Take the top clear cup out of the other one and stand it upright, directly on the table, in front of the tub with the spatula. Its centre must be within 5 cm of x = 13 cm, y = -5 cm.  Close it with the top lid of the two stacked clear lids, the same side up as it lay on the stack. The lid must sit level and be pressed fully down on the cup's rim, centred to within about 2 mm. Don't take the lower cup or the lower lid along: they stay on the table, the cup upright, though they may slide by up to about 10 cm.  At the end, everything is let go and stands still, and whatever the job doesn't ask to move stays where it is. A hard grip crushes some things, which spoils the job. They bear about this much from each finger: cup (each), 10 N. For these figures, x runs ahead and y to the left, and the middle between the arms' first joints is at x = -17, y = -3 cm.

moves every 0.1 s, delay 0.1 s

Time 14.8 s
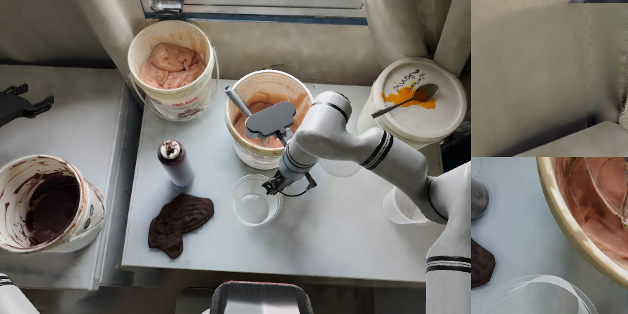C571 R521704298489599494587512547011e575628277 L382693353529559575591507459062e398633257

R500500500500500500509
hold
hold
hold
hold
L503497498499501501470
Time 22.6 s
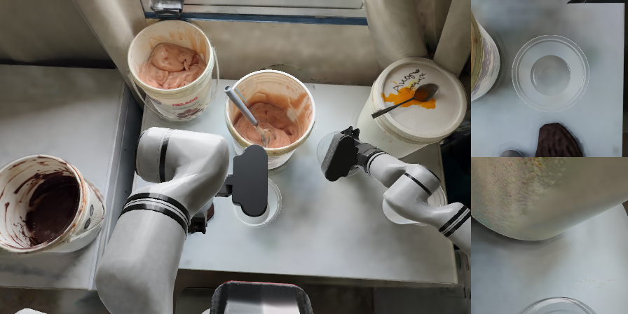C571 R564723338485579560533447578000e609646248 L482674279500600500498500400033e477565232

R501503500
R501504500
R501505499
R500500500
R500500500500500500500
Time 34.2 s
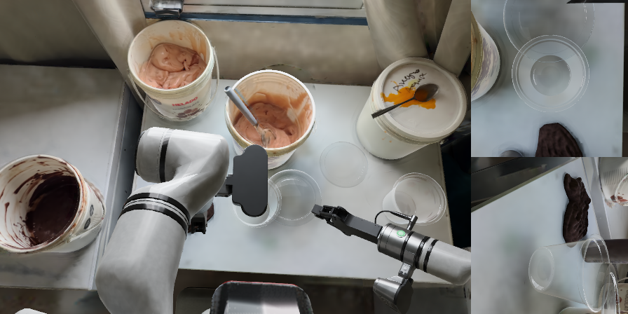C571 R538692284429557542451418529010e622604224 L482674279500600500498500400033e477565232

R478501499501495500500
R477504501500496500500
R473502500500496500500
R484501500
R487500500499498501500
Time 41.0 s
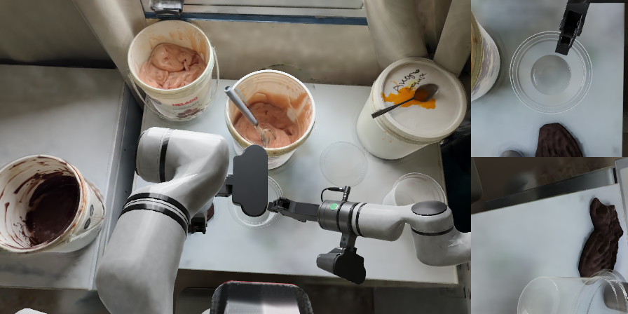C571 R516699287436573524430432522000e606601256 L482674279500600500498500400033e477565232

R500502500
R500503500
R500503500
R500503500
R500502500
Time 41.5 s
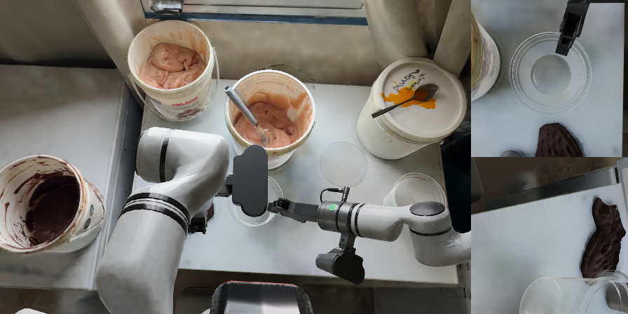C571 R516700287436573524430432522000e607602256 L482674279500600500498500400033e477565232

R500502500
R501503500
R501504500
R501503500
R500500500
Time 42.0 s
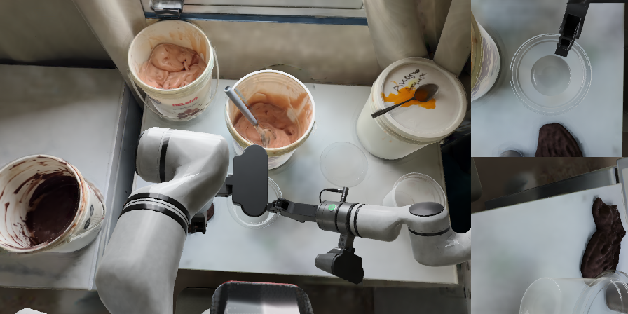C571 R516701287435573524431431521000e607603257 L482674279500600500498500400033e477565232

hold
hold
hold
hold
R500498500
R499494501
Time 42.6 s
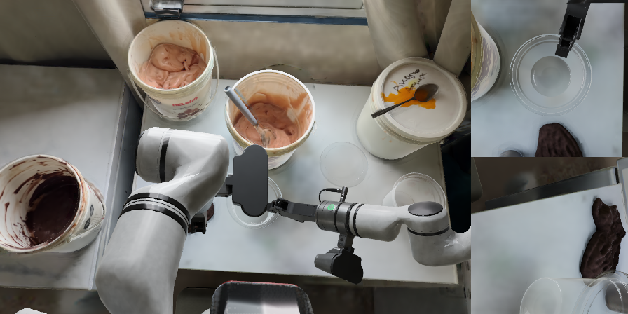C571 R516701287436573524430432521000e607604257 L482674279500600500498500400033e477565232

R491490505500503503500
R485489507501506506500
R489495503500505505500e509521497
R491500502499504503500
R489499505500503503500
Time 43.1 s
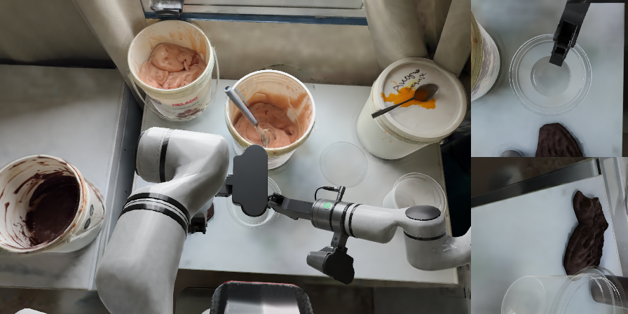C571 R512697290434570529435428526000e609608256 L482674279500600500498500400033e477565232

R488499503500502503500
R491500502500502502500
R493499502500502502500e503516499
R493499501e503515499
R494501501
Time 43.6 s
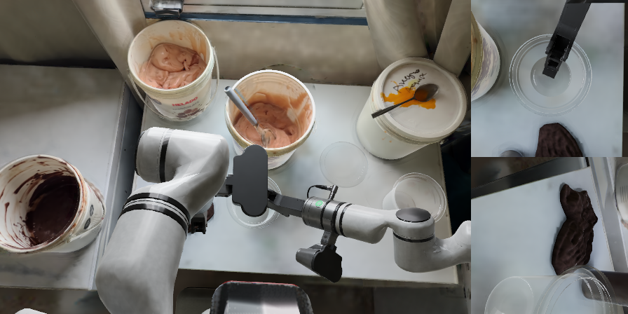C571 R508697292433567532439426528000e609615257 L482674279500600500498500400033e477565232

R493500501
R493500502
R495499501
R497499501
R498498501
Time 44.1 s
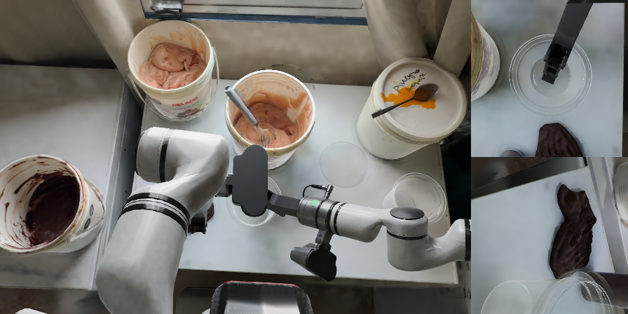C571 R506698292433567532439426529000e609618258 L482674279500600500498500400033e477565232

R498498500
R498498500
R498498500
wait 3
R500501500
R500503500
R500504500
R501505500
R501505501
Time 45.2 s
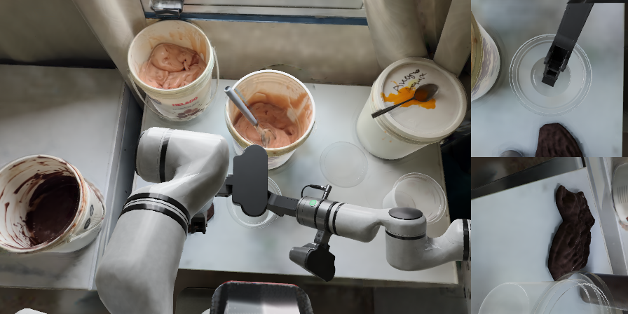C571 R505698292433567532440426529000e609619258 L482674279500600500498500400033e477565232

R501505500
R501504500
R502504501
R501504500
R501505500
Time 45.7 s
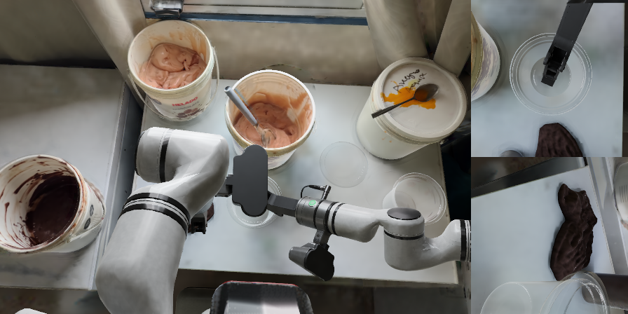C571 R505699293432567532440425528000e609620258 L482674279500600500498500400033e477565232

R502505500
R503505500
R502505501
R501504501
R502505500
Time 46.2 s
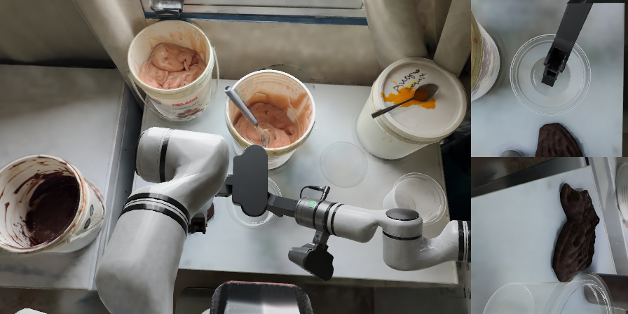C571 R505701293432566532440425528000e609622258 L482674279500600500498500400033e477565232

R503505500
R500500500500500500500
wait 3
R501497500
R502493500
R508483498500500500540
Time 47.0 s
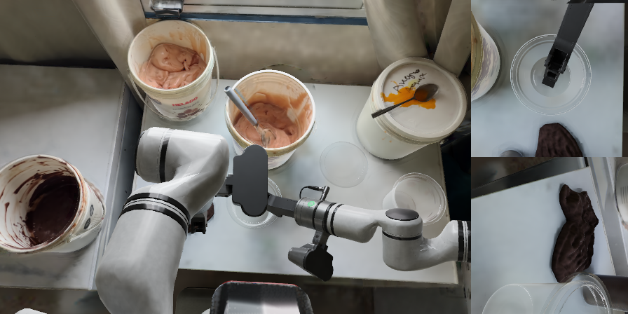C571 R505700292432566532440425528000e609620257 L482674279500600500498500400033e477565232

R514474495500500500540
R523471492501500500531
R529471491501500500511
R526479494
R517484498
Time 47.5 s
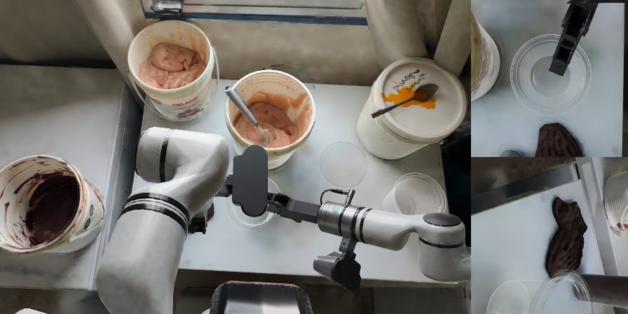C571 R514688288431566531440425528040e612603249 L482674279500600500498500400033e477565232

R508492499
R502496501
hold
hold
hold
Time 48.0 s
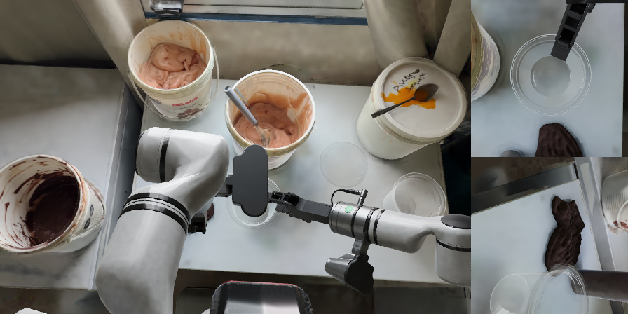C571 R517685287432566531440425528040e612596245 L482674279500600500498500400033e477565232

hold
hold
hold
hold
hold
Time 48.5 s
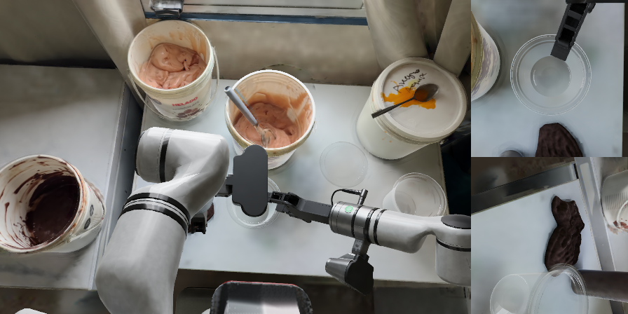C571 R517685287432566531440425528040e612596245 L482674279500600500498500400033e477565232

hold
hold
hold
hold
hold
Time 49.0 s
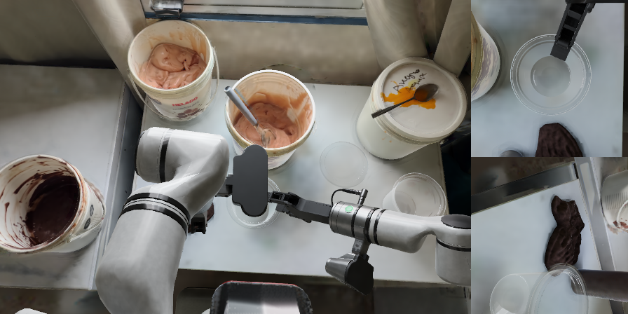C571 R517685287432566531440425528040e612596245 L482674279500600500498500400033e477565232

done
